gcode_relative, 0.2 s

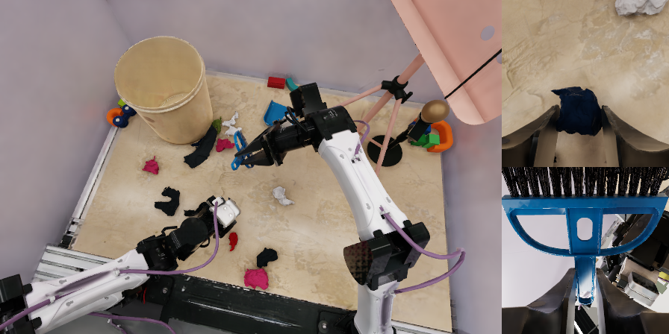R 357 65 208, -20 81 -54, -61 -54 -58, 18. L 246 92 57, 74 -48 -47, -60 -80 -11, 40. Camera 150 5 751, 32 7 -94, 19 -98 0

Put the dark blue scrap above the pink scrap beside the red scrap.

T1 G91 G1 X0.2 Y0.2 Z-0.2 A-0.2 B0.1 C0.2 S0.0
T2 G91 G1 X-4.2 Y2.0 Z-15.4 A1.5 B1.2 C-0.1 S0.0
